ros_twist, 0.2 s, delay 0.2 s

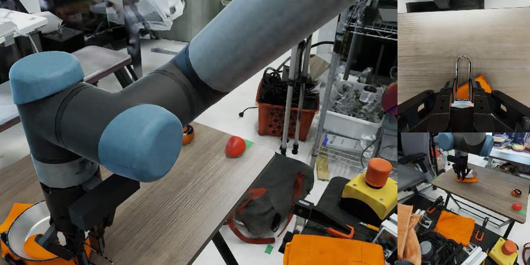R 573 160 49, 0 0 -100, 0 100 0, 21. Camera 215 383 527, 48 -67 -56, -82 -58 0

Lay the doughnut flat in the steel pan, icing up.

twist: {linear: {x: -0.003, y: 0.000, z: -0.001}, angular: {x: 0.00, y: 0.00, z: 0.05}}
gripper: {position: 0.045}
